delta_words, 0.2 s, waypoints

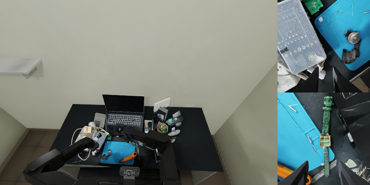R -113 1175 522, -2 100 2, 58 0 82, 45. L -383 1138 451, 19 96 22, 75 0 -66, 21. Camera 1257, -1 72 69, 100 2 0

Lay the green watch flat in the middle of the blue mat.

R left 3 down 31 away 5 tipnear 1 cw 2 tipright 1 open 1 L left 8 up 11 away 2 tipaway 2 ccw 2 tipright 2 open 1
